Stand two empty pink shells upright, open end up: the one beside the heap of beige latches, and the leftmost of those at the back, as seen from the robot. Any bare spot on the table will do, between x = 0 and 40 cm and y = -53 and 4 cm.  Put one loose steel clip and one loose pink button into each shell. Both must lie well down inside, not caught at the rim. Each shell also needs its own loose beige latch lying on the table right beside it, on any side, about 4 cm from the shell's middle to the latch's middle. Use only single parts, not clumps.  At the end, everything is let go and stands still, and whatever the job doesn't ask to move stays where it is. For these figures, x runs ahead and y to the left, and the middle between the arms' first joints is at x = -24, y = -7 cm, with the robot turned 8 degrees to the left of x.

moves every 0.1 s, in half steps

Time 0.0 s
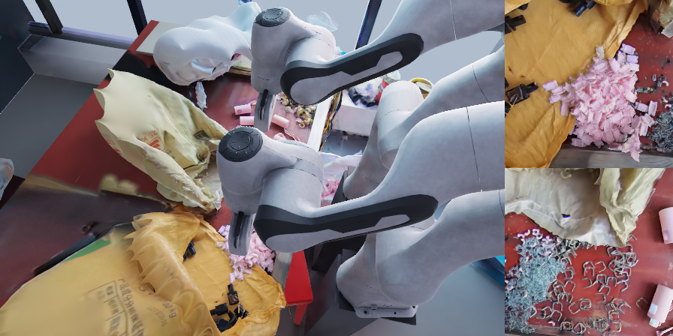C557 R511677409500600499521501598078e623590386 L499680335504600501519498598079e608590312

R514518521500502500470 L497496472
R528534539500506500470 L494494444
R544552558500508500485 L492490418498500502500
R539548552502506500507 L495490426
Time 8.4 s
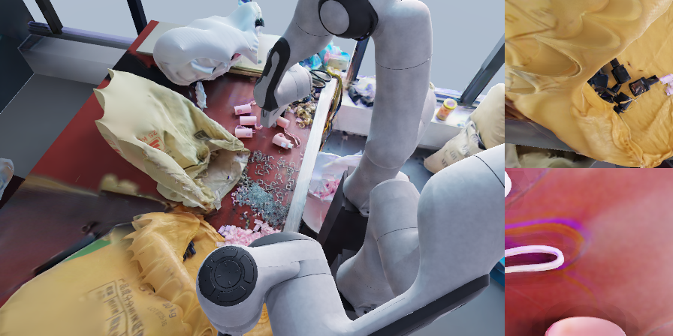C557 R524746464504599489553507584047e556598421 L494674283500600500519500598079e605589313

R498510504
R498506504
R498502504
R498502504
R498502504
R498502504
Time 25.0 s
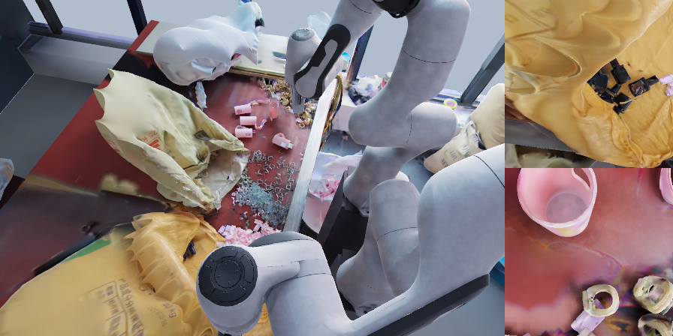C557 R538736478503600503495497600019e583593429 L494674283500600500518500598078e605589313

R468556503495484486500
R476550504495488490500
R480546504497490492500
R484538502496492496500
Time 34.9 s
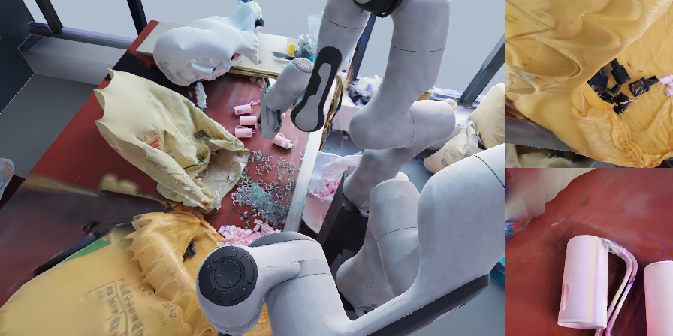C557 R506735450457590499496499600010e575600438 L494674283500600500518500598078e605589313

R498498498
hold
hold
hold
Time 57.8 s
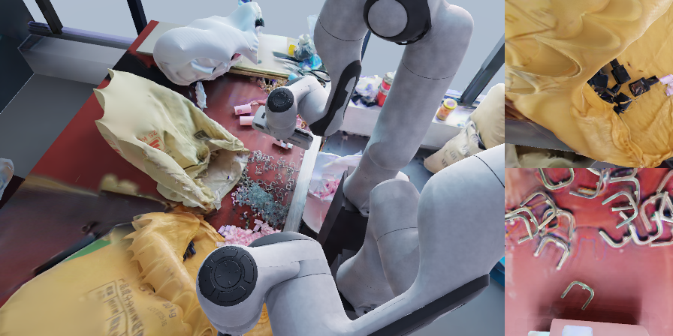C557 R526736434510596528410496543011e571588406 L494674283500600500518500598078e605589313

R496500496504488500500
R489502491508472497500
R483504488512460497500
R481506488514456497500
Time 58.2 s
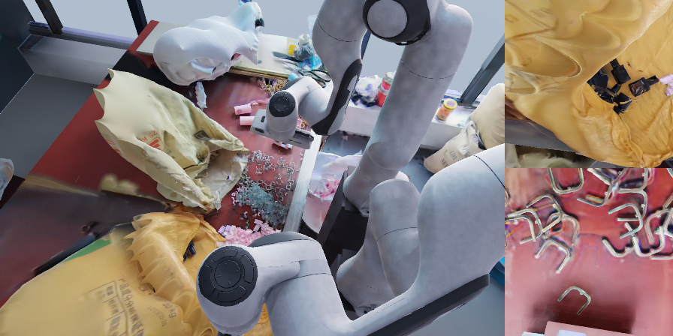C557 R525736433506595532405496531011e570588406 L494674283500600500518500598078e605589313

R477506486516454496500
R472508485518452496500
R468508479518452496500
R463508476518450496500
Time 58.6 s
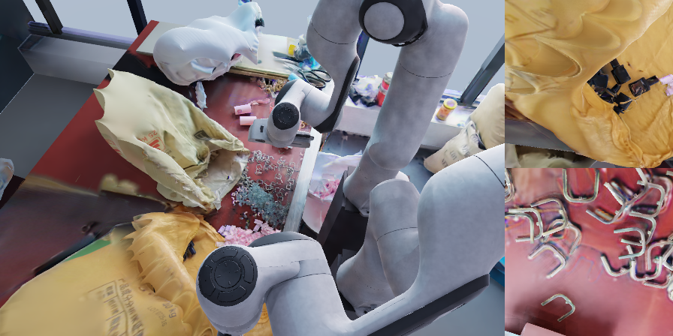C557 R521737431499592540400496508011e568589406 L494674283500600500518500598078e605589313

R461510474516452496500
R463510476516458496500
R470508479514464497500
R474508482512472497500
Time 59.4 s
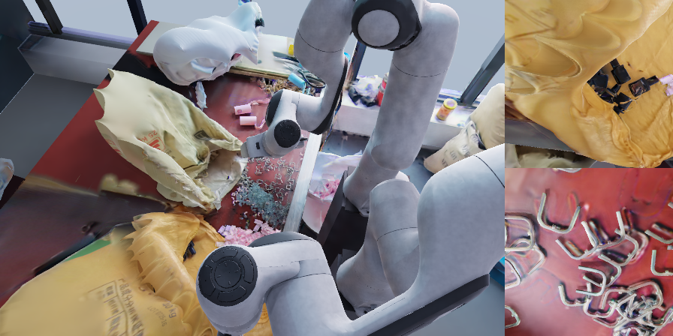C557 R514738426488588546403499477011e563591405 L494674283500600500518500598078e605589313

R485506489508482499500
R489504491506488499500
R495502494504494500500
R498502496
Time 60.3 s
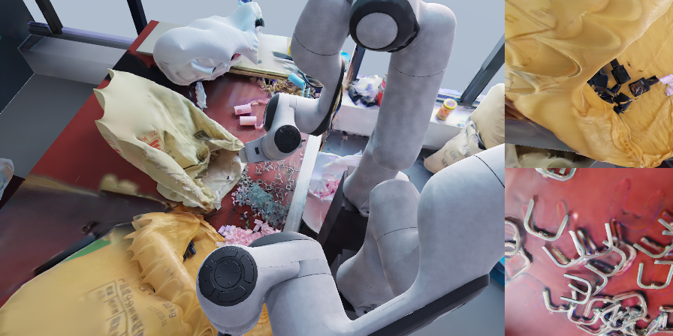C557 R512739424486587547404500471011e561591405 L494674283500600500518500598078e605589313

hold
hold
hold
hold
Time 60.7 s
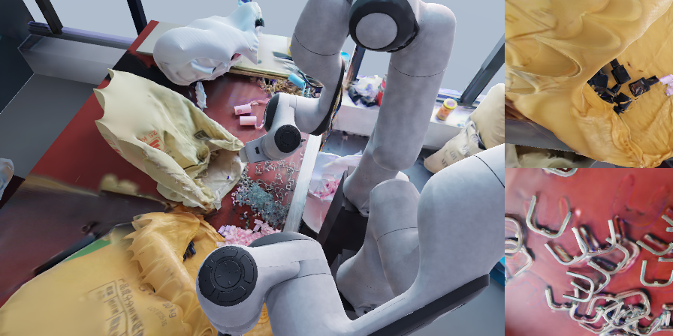C557 R512739425486587548404500471011e561591405 L494674283500600500518500598078e605589313

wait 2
R500516496496500504500
R499528494493502507500
R499538492491502507500
R497534492490502505500
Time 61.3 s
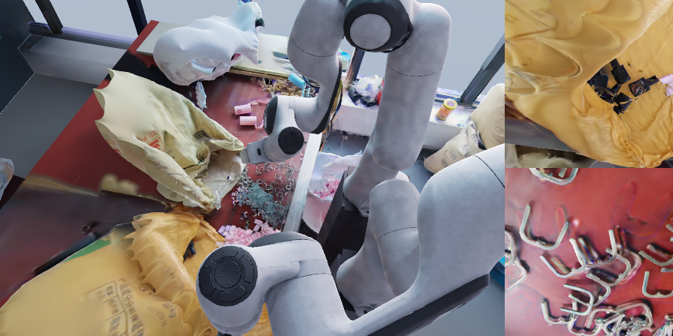C557 R513742424483587547404496471011e558593406 L494674283500600500518500598078e605589313

R495532494490502503500
R495528494492502503500
R495524494492502501500
R498518496494502501500
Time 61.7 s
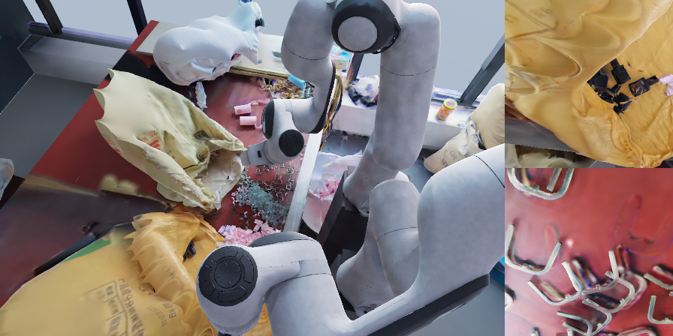C557 R513746424482587545404495472011e554595407 L494674283500600500518500598078e605589313

R498510496
R498506496
R498502496
R498504496
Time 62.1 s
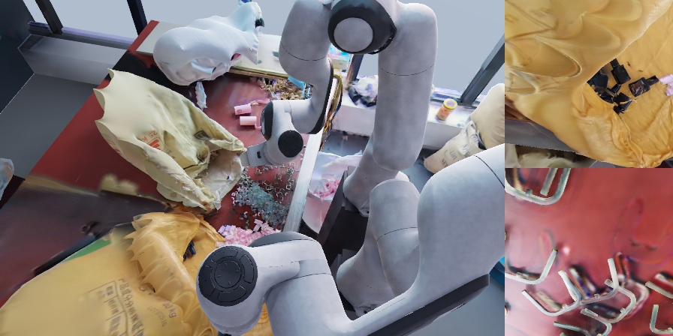C557 R512747424482588545404495472011e553596408 L494674283500600500518500598078e605589313

R498508496
R500510498
R504512498
R504512500
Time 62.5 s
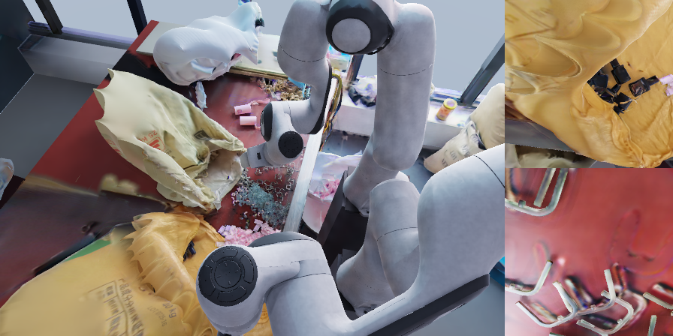C557 R512748423482588544404494472011e552596408 L494674283500600500518500598078e605589313

R502512500
R500510502
R500508502
R500508502
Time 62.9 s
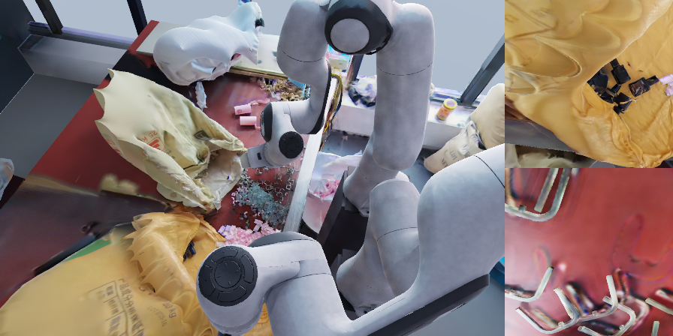C557 R512748423481588544404494472011e552597409 L494674283500600500518500598078e605589313

R502508502
R502508502
R502508502
R502508502
R502508502
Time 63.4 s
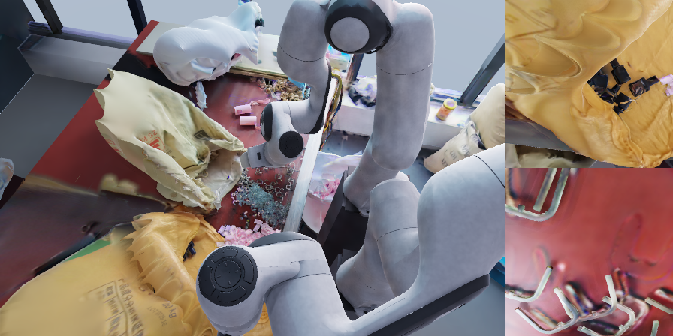C557 R512748423481588544404493472011e552597409 L494674283500600500518500598078e605589313

R502508502
R502508502
R502508502
R502508502
R502508502
R502508502
R502508502
R502506502500500498495
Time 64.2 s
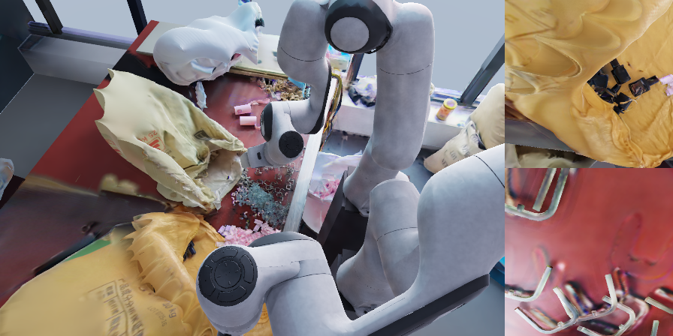C557 R512748423481588544404493472008e552597409 L494674283500600500518500598078e605589313

R502504502500500498495
R502504500500500498496
hold
hold
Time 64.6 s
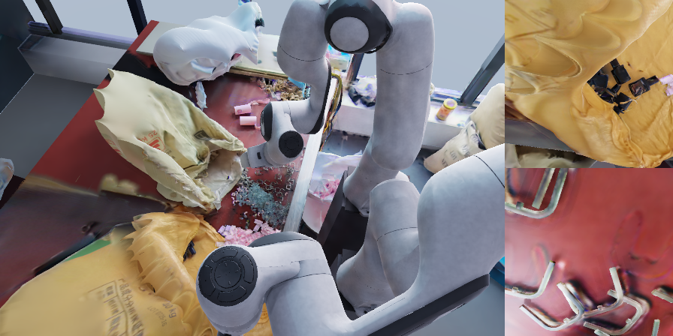C557 R512748423481588544404493473000e552597409 L494674283500600500518500598078e605589313

hold
R502502500500500498507
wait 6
R502502500
R502502500
R504502500
R504502500
R504502500
R504502500
R504502500
R504502500
R504502500
R504502500
R504502500
R504502500
R504502500
R504502500
R504502500
R504502500
R504502500
R504502500
R504502500
R504502500
R504502500
R504502500
R504502500
R504502500
R504502500
R504502500
R504502500
R506502499
R506502499
R506502499
R506502499
R506502499
R506502499
R506502499
R506502499
R506502499
R506502499
R506502499
R506502499
R506494499
R506486499
R506474501
R506462501
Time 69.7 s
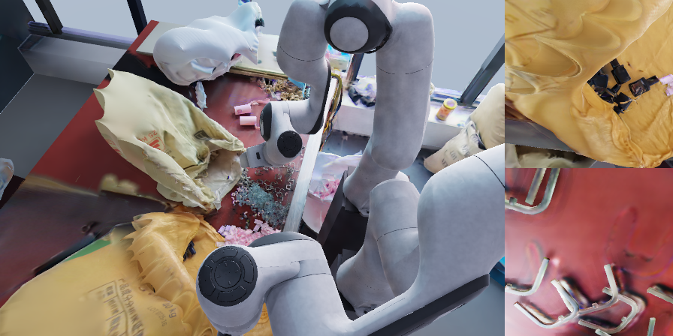C557 R512748423482588544404494472000e552597409 L494674283500600500518500598078e605589313

R505444506
R503426508
R503430508
R505438506
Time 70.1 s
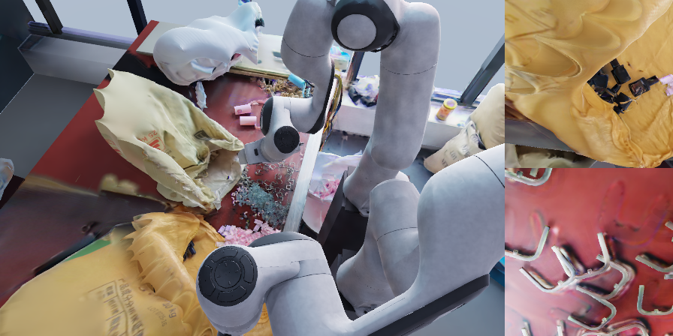C557 R511744425484588544404496473000e555595408 L494674283500600500518500598078e605589313

R508452499
R510462497
R510468495
R508470497
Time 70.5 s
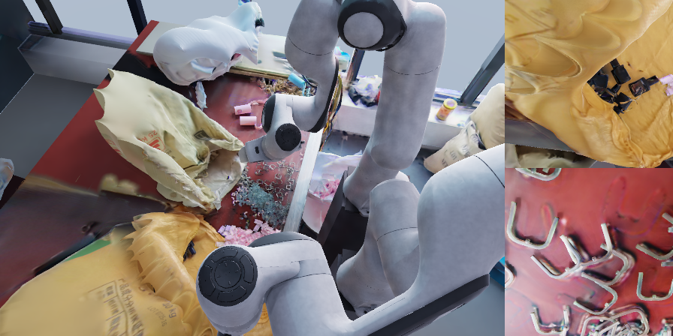C557 R512742425484589543404496473000e558593407 L494674283500600500518500598078e605589313

R504470498
R500474500
R498480502
R496488502
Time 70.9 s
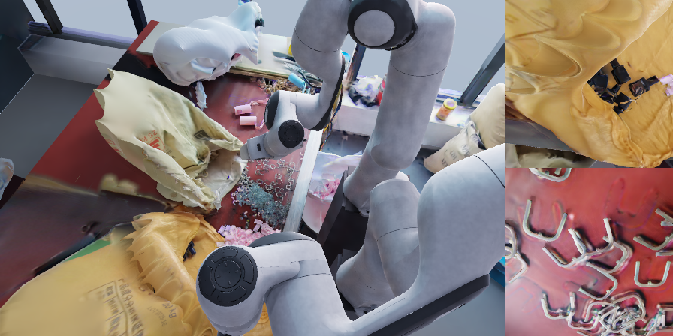C557 R512739424482588543404494473000e561591406 L494674283500600500518500598078e605589313

hold
R498504500
R498506498
R498508498
R498508498
R498508498
R498508498
R498506498
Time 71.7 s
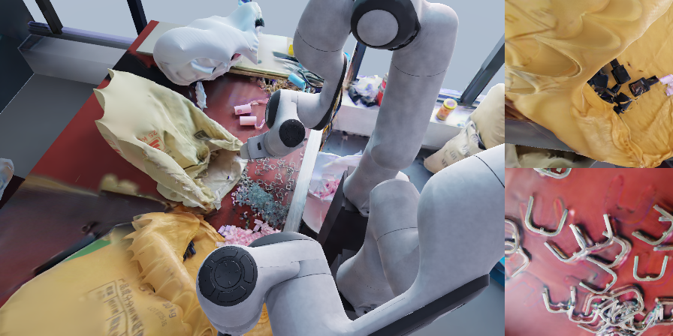C557 R513738425482588543404494473000e562591405 L494674283500600500518500598078e605589313

R496506500
R496504500
R494502501
R494500501
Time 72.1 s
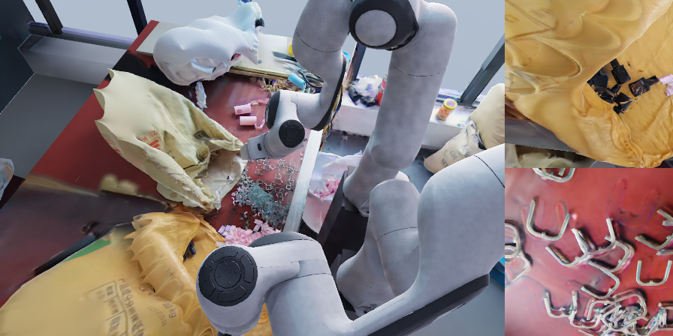C557 R513739424483588543404494473000e562591406 L494674283500600500518500598078e605589313

R494500501
hold
hold
hold
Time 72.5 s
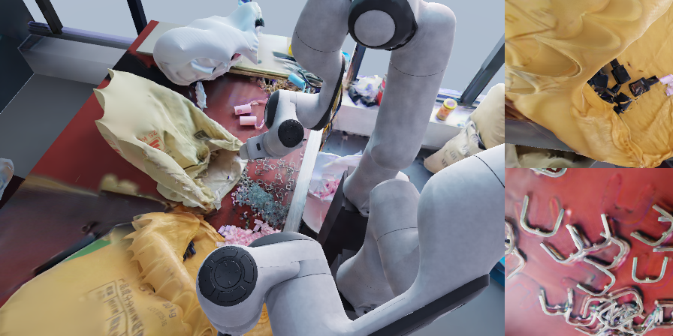C557 R512739425482588543404494473000e561591406 L494674283500600500518500598078e605589313

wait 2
R502486500
R502472502500502500500
R511466511494514501500
R522460520490522501500
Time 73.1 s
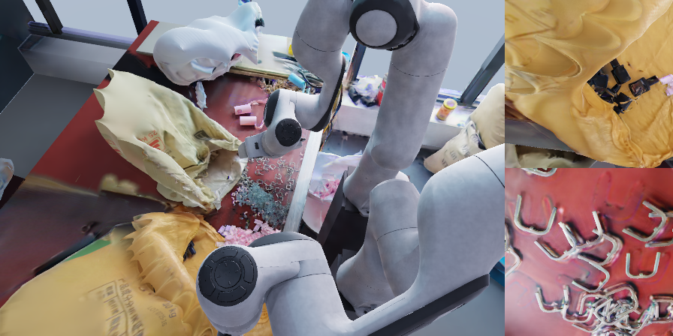C557 R511738425484589543403494477000e563591406 L494674283500600500518500598078e605589313

R535460529486532501500
R548462537482540502500
R557464543480544502500
R561464546478546502500
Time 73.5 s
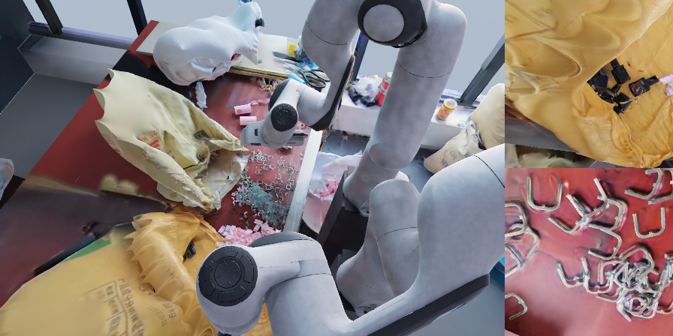C557 R515735430493592538400493498000e568589406 L494674283500600500518500598078e605589313

R567464552478546502500
R572462553478546502500
R576458557478546502500
R580456558480546504500
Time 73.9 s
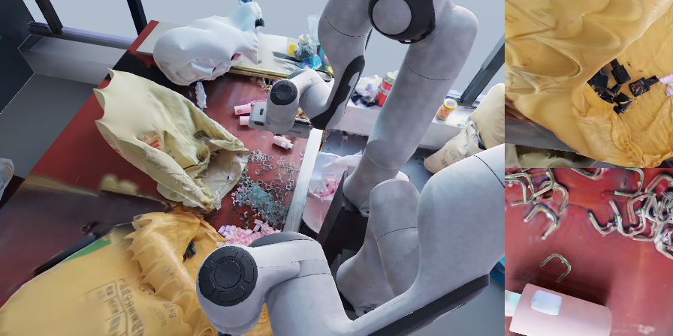C557 R523731439503596528403496525000e575587406 L494674283500600500518500598078e605589313

R562464540486530505500
R564464538486528505500
R562468534486528505500
R560468536486528503500
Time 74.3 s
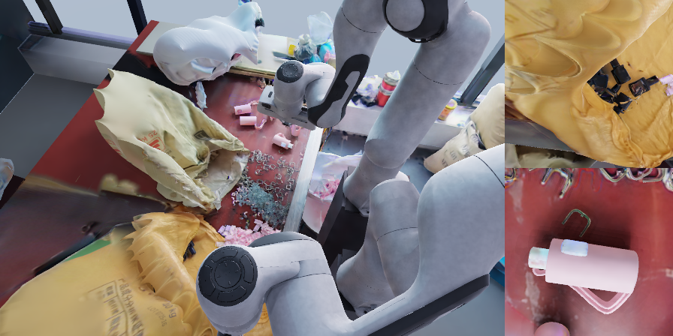C557 R531728446506598520409497541000e582585404 L494674283500600500518500598078e605589313

R558470534490524503500
R553472529492518501500
R546476521494514501500
R542480516494512501500
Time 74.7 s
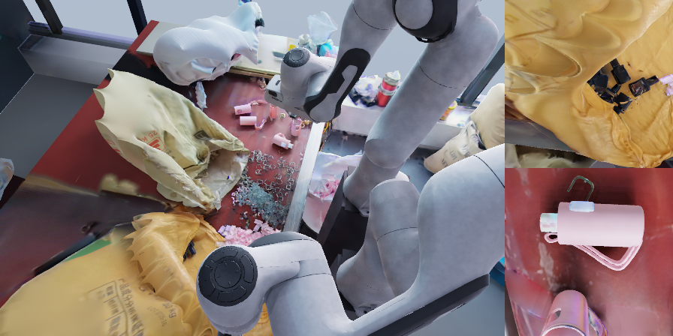C557 R536725452507599515414499551000e586585403 L494674283500600500518500598078e605589313

R535482513496510500500
R533484509496508500500
R531484507496508500500
R531484509496506500500
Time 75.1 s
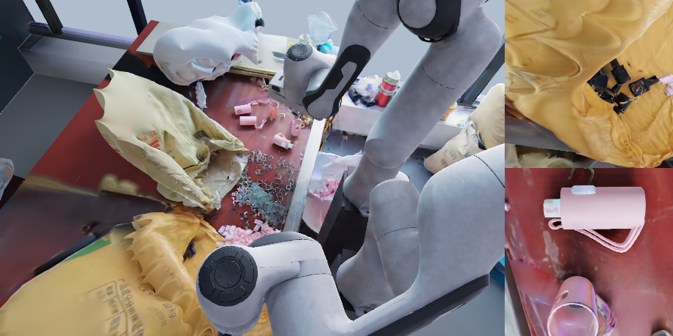C557 R538725454508599513417500555000e588585402 L494674283500600500518500598078e605589313

R531482509496506500500
R527484505
R522486502
R518488498
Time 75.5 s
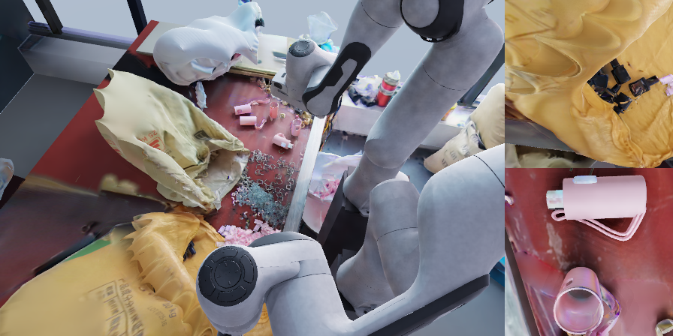C557 R540724455508599511418500557000e589584402 L494674283500600500518500598078e605589313

R516490498
R516490496
R514490497e529498491
R512492497e525498493
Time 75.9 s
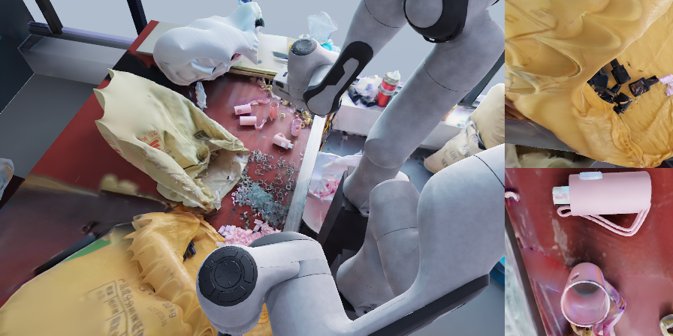C557 R541723456508599511418501558000e591584401 L494674283500600500518500598078e605589313

R506494495
R499498494
R496500496
R496502498
